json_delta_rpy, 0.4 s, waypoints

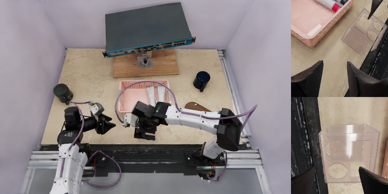R 120 -5 105, 0 33 -95, 100 -3 -1, 73. L 160 176 133, 47 -82 -34, -79 -56 25, 42. Camera -160 17 970, 48 -1 -88, 0 -100 1

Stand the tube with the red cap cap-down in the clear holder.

{"right": {"position": {"x": 45.0, "y": -18.2, "z": 22.6}, "rotation": {"roll": 0.6, "pitch": -0.8, "yaw": -18.1}, "grip": 0.76}, "left": {"position": {"x": 0.0, "y": -0.2, "z": 0.5}, "rotation": {"roll": -0.1, "pitch": -0.2, "yaw": 0.1}}}
